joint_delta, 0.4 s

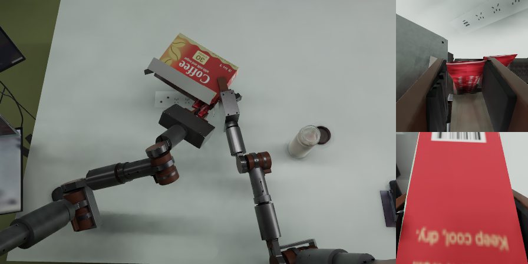R joints -84 106 91 -90 -8 5 82, 641 -108 182, 98 21 1, 2 -1 -100, 42. L joints -123 -102 151 -94 10 84 136, 524 -39 194, 64 -38 -67, 53 85 2, 24. Camera 79 -39 1191, 36 1 -93, 1 -100 0

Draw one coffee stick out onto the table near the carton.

R500500500500500500500498 L523512518450516531494497
